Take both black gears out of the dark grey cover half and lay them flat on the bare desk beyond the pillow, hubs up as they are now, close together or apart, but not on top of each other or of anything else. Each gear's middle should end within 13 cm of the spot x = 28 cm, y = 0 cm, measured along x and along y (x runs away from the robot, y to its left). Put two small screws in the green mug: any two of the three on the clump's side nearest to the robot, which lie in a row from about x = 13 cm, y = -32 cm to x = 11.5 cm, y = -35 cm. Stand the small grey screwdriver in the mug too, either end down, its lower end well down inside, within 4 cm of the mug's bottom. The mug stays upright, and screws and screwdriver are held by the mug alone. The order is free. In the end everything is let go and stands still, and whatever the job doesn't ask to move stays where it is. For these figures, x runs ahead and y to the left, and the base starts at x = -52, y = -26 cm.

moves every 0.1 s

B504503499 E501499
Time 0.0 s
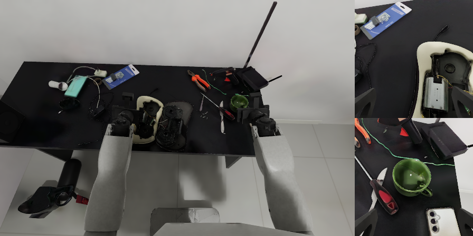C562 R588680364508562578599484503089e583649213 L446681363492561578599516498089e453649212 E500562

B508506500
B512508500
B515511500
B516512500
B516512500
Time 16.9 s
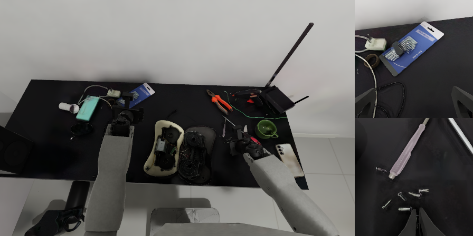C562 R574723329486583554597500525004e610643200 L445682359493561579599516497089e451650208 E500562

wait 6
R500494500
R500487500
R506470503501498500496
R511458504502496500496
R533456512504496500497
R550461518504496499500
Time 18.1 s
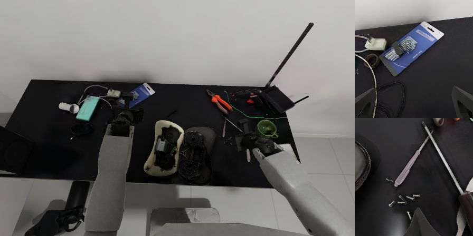C562 R578707332481581555595502531000e617639200 L445682359493561579599516497089e451650208 E500562

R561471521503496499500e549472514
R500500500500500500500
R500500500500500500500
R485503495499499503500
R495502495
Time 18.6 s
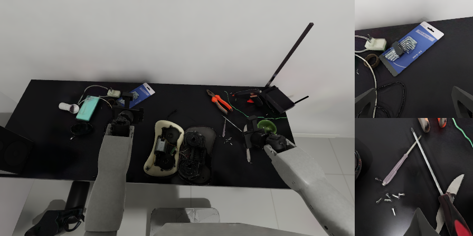C562 R583704333477580555594504534000e625635201 L445682359493561579599516497089e451650208 E500562

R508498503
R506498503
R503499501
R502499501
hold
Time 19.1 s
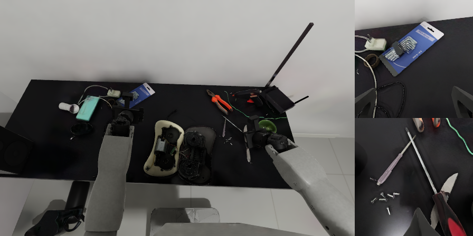C562 R585704333479580556594503533000e626635201 L445682359493561579599516497089e451650208 E500562

hold
hold
R499502498498498499516
R497504496497495498516
R494508491494490496513
R491511487491486494500
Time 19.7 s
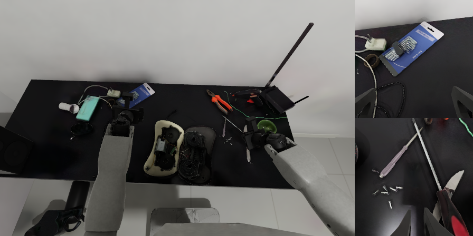C562 R583706330477585548591501541014e629633204 L445682359493561579599516497089e451650208 E500562

R491513485489483493500e526482528
R492511488489482492500e526480534
R496510495492486493500
R498509502495490494500
R494511504498495497500
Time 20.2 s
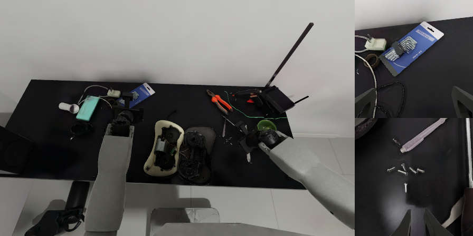C562 R580713325478593529579499562014e636627216 L445682359493561579599516497089e451650208 E500562

R490513502
R490513502e496502509
R490512501e497501510
R492507503
R496504508
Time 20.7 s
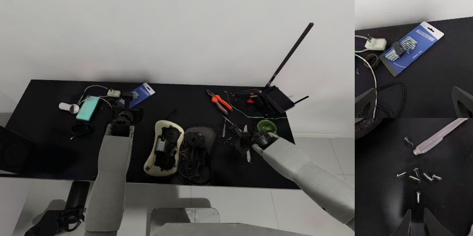C562 R575719324477594527577501563014e634628220 L445682359493561579599516497089e451650208 E500562

R496503505
R496502501
R495500500
R496500500
R496500500
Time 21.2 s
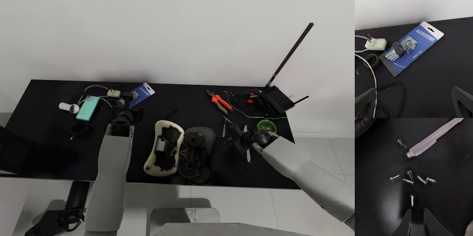C562 R576719326478594528578500563014e634629221 L445682359493561579599516497089e451650208 E500562

R497500500
hold
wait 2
R497502501
R496503502
R494504503
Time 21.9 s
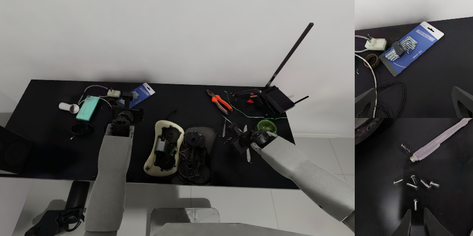C562 R574720327477593528578501563014e633629222 L445682359493561579599516497089e451650208 E500562

R495504504
R495503504499501500500
R495503504e500498509
R497503503e503496509
R501503502
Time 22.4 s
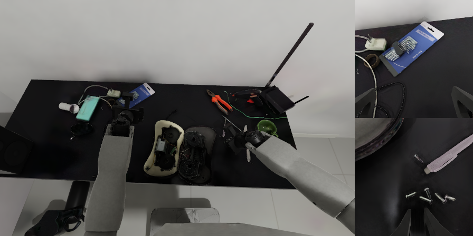C562 R569722327476593526578502563014e631630224 L445682359493561579599516497089e451650208 E500562

R507502504
R507503502
R504503501
R503503502
R503503502e505495506
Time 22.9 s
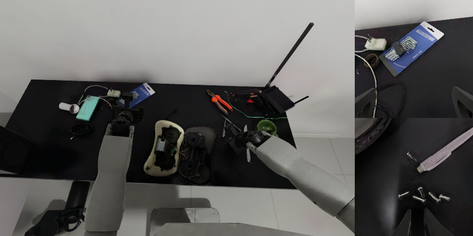C562 R571723328477593527578502562014e631630225 L445682359493561579599516497089e451650208 E500562

R503504502e506494507
R503504501
R505505502
R503506499
R500500500
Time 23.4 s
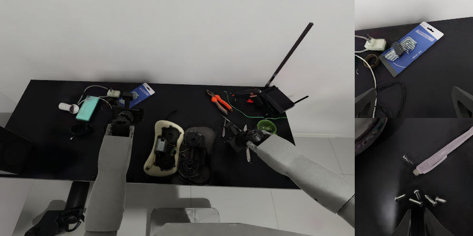C562 R571723329476593527578502562015e632628227 L445682359493561579599516497089e451650208 E500562

R500500500500500500500
hold
hold
R501502499
R502497498501502500500
R502493497502505501500
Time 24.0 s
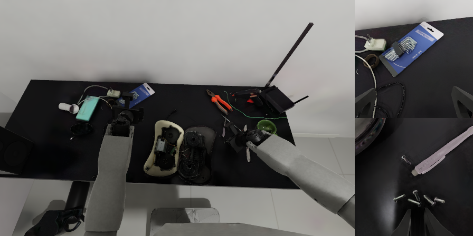C562 R571723329477593529579501561015e632629226 L445682359493561579599516497089e451650208 E500562

R501485494505511503500
R499479490506515504500
R494485486504520503500
R487496483500523502500e477519469
R477503481498524502500e466524473
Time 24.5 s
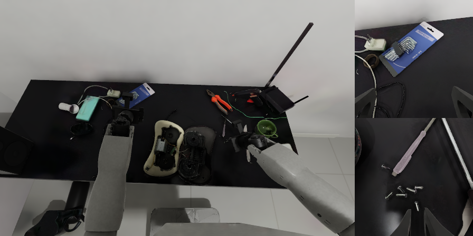C562 R573715328489590543595497530015e626634212 L445682359493561579599516497089e451650208 E500562

R474502484499523503500
R479499490500524502500
R480500490500524502500
R480502491500522503500
R481503492500521503500
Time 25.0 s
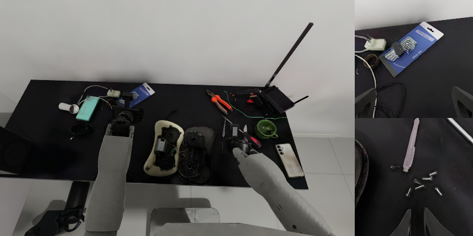C562 R567715324505589545600498492015e606645202 L445682359493561579599516497089e451650208 E500562

R486505496499515503500e471510495
R489506499499510502500e482505502
R500507504498506500500
R507506509499505499500
R502505509499503501500
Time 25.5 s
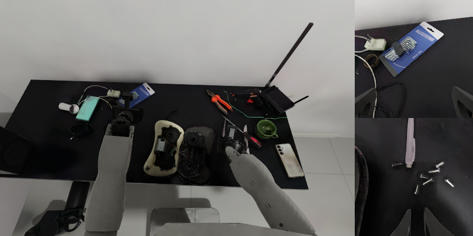C562 R563719324510590541597500478015e596648202 L445682359493561579599516497089e451650208 E500562

R501505507499503501500
R501504504
R501501503e493502501
R501499502e495501499
hold
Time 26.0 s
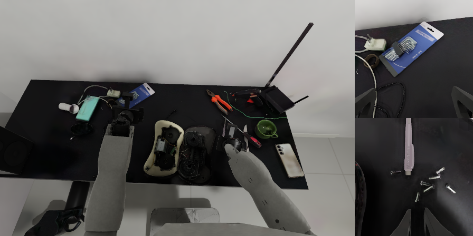C562 R564720326511591541597500475015e593648203 L445682359493561579599516497089e451650208 E500562

hold
hold
hold
R502501503
R502503505
R502503505
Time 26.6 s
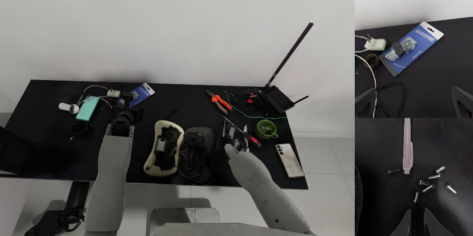C562 R564721326511591540597500475015e593648204 L445682359493561579599516497089e451650208 E500562

R502502507
R501502508
R502502507
R501502504
R499502502
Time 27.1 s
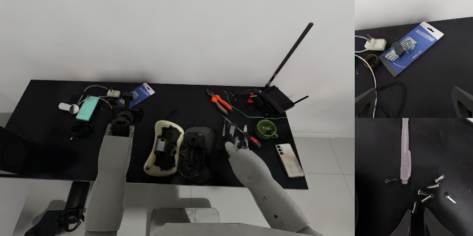C562 R565722328511591540597499475015e593648206 L445682359493561579599516497089e451650208 E500562

R499502501
R499502501
R499501502e494501499
R499501502e494501499
R497502500
